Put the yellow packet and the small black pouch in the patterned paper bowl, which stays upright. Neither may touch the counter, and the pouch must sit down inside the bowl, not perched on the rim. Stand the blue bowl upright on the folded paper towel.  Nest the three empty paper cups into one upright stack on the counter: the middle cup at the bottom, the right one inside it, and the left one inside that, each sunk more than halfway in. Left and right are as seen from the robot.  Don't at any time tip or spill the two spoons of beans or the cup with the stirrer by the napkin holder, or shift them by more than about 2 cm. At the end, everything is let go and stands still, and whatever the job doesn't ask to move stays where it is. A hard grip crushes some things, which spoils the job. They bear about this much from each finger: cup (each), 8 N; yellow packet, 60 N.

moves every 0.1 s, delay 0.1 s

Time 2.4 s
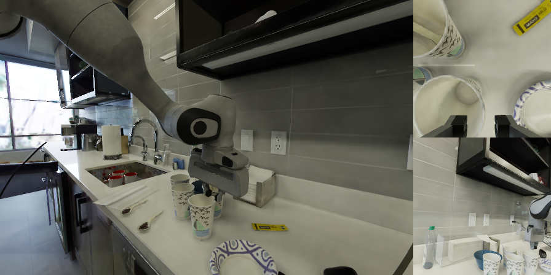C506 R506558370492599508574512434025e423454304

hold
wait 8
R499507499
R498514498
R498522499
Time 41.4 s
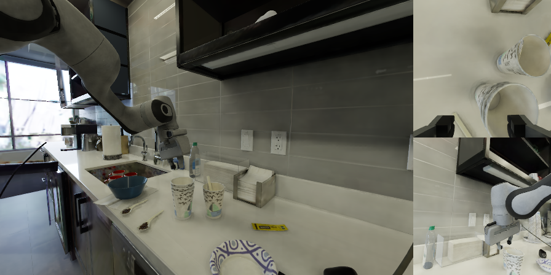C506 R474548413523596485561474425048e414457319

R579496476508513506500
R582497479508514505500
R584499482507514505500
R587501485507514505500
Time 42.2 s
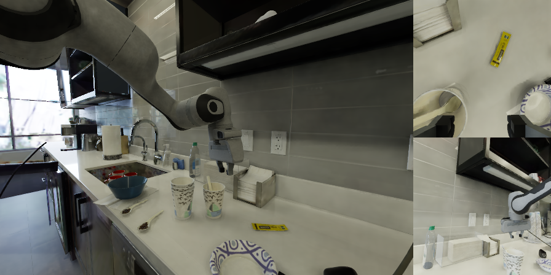C506 R521546391511599490533487407048e430463318

R587517487506514504500
R584529488506516505500
R564551497506516505500
R546569505506516504500
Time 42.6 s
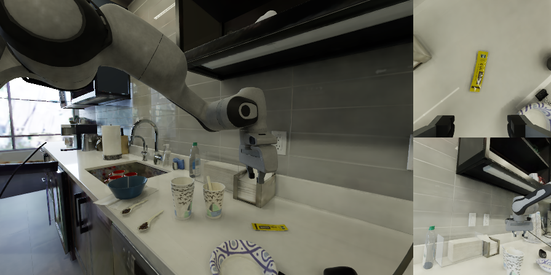C506 R544551382505600494516493401048e442472321

R527573512506514503500
R516570517506513501500
R511555518505509500500
R510542516504506499500
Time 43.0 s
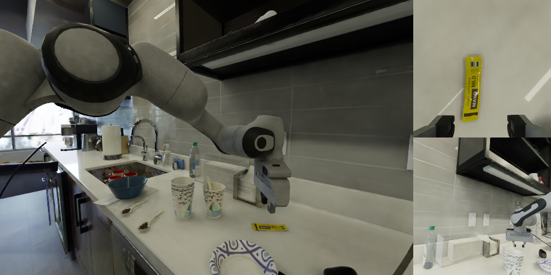C506 R551576380499600497500497400048e452484325

R510527515504503499500
R510517514504502499500
R510508514504501498500
R511502513504500498500
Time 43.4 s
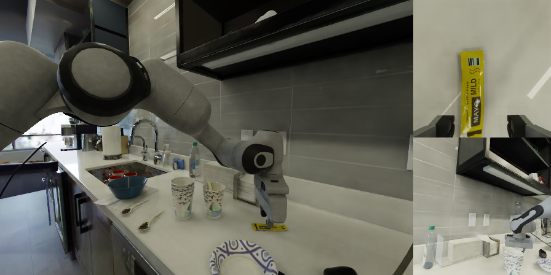C506 R550583381498600497497497400048e454488327

R511500513504500498500
R510500512504500499500
R510501512503500499500
R510501512503500499500
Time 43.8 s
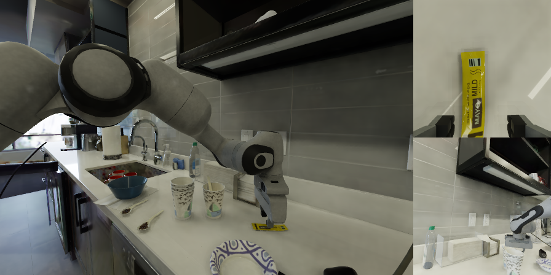C506 R551583381499600497497497400048e454488327

R509501510503500499500
R508502507
R505501504
R503500501
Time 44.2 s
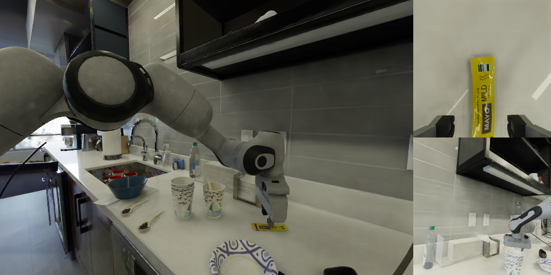C506 R553583384500600500496500400048e455490328

hold
hold
R499498499
R498499499
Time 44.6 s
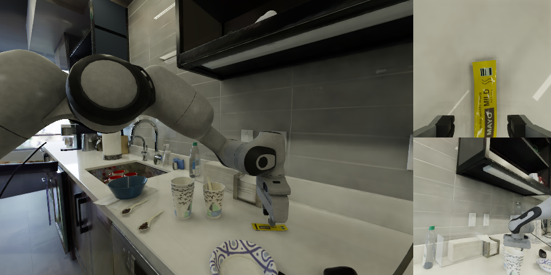C506 R553583384500600500496500400048e455491328

R498499499
R498499499
R498499499
R498499499
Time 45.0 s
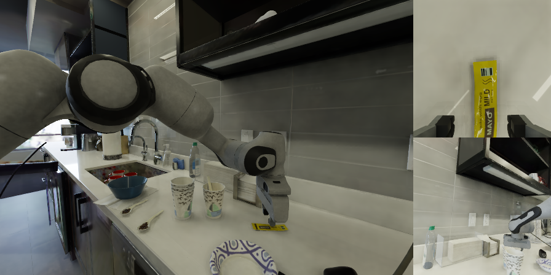C506 R553583384500600500497500400048e455492328

R498499499
R501506497500499500500
R504513495
R504518495
R503522496
R503520499
R502516501
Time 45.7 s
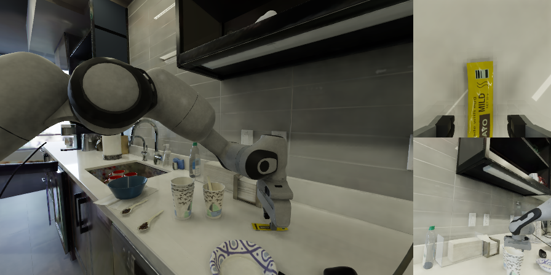C506 R554588382499600500498500400048e456493328

R502511502
R502508503
R502507503
R502508503
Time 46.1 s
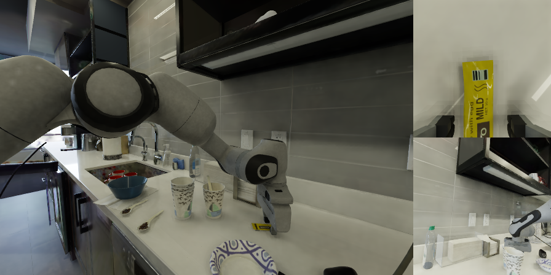C506 R554590382499600500498500400048e457494329

R502508503
R502507503
R502506503
R502505503
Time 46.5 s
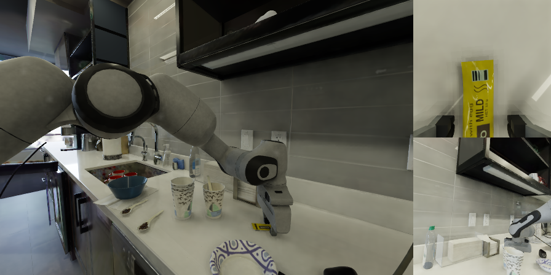C506 R554591382499600500498500400048e457494329

R502504503
R502503502
R501503501
R501502501
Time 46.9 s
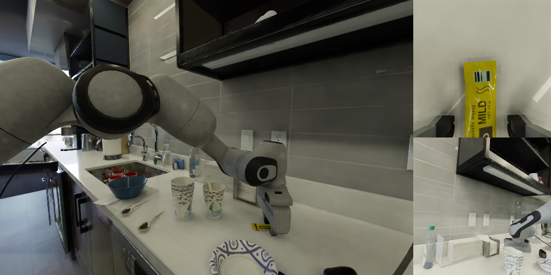C506 R554591383500600500498500400049e457495329

R501502501
R501502501
R501502501
R501502501
R501502501
R501502501
R501502501
R501502501499499500495
R501502501499499500495
R501502501499499500495
R500502501500500500495
R500502499499500500495
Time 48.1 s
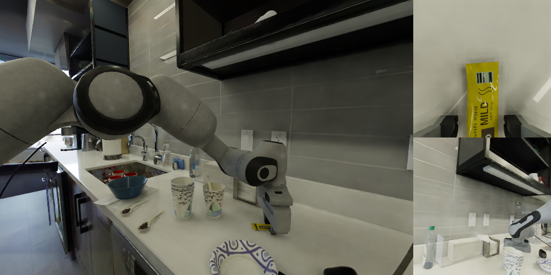C506 R554591383500600500498500400039e457495329

R500502499499500500495
R499502499499500500495
R499503498499500500495
R498500497499500500495
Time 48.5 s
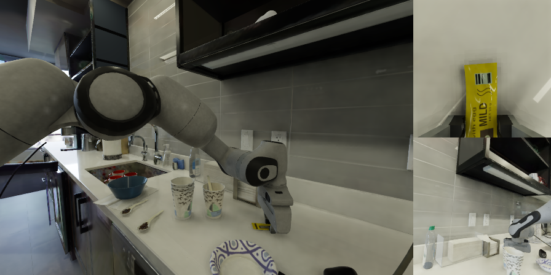C506 R555591383500600501498501400028e457495329

R498500497499500500495
R498500497499500500495
R498500497499500500495
R498500497499500500495
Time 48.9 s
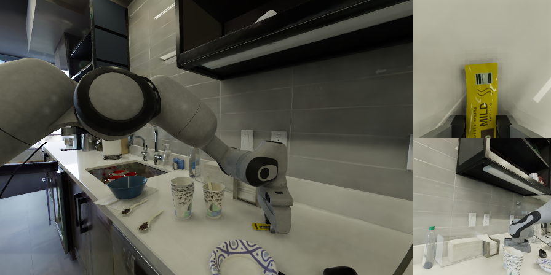C506 R555591383500600501498501400026e457495329

R498500497499500500495
R498500497499500500509
R498500497
R498500497
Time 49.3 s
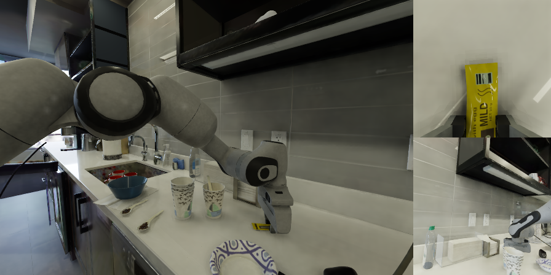C506 R555591383500600501498501400025e457495329

R498500497
R498500497
R498500497
R498500497
R498500497
R498500497
R498500497
R497486496
R496471496
R487460487501491501500
R477449479503483502500
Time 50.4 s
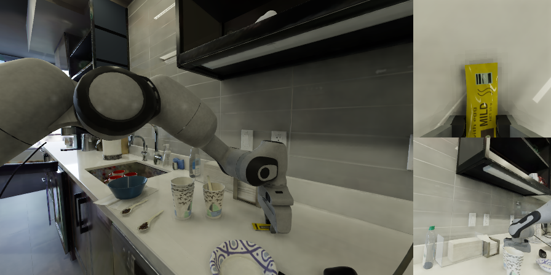C506 R555590383500600500500500400026e456493327

R467450470506473504500
R459455464509467505500
R449465456511464506500
R442473451512462506500
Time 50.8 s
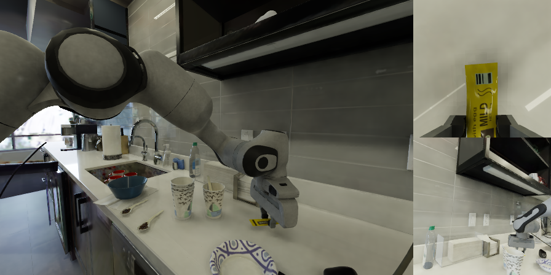C506 R548580374495600504531505405026e452481321

R436480447512464506500
R433482446512466505500
R436483451512469505500
R441483456511470504500
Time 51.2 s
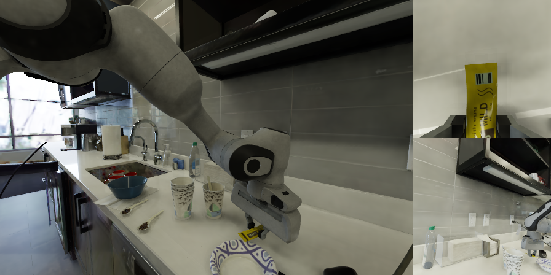C506 R532579357485599508563516424026e446468310

R450483464510474503500
R459484471510478502500
R469485480509484501500
R477486486507488501500
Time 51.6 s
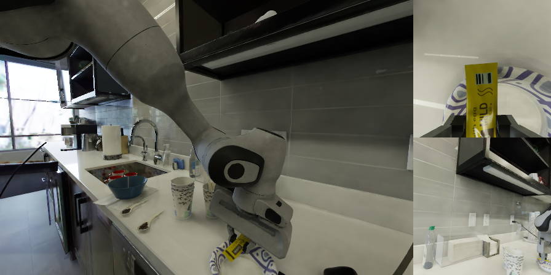C506 R519579346478597510580523445026e440461303

R486486494506493500500
R491487499505497500500
R495487502504500500500
R497487502504501499500
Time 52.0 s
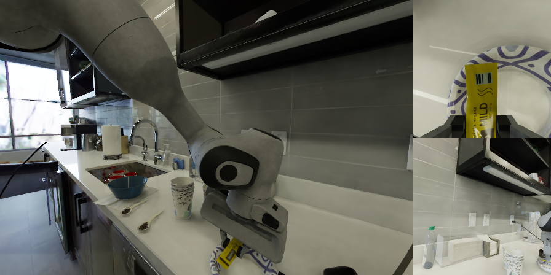C506 R516579344477597510583525450026e438460301

R498486502504501499500
R498486502504501499500
R498488501503501499500
R498491500
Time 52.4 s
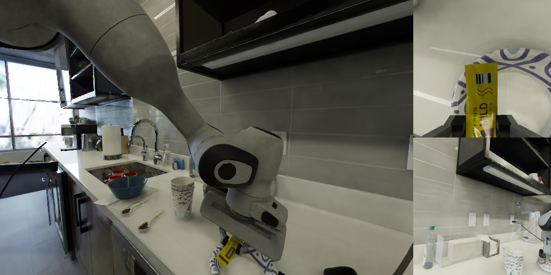C506 R516577344478597512583525450026e437459301

R498496500
hold
R499502500
R501503500
